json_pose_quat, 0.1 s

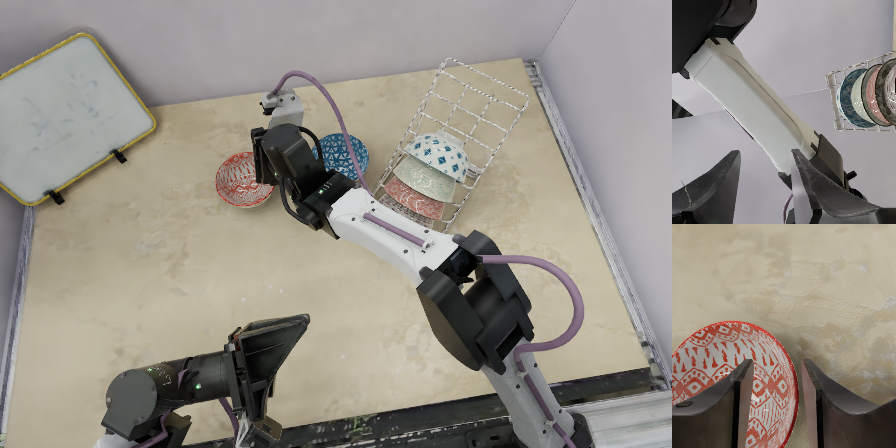R 558 63 85, 83 35 -43, 25 -93 -27, 31. L 209 26 223, 3 -100 8, 34 -7 -94, 32. Camera 143 -16 738, 36 -4 -93, -15 -99 -1
{"right": {"position": [0.558, 0.063, 0.085], "rotation": [0.184, -0.845, -0.040, -0.500], "gripper": 0.031}, "left": {"position": [0.209, 0.026, 0.223], "rotation": [0.137, 0.107, 0.670, -0.722], "gripper": 0.032}}

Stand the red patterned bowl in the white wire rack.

{"right": {"position": [0.556, 0.058, 0.059], "rotation": [0.178, -0.853, -0.042, -0.490], "gripper": 0.032}}
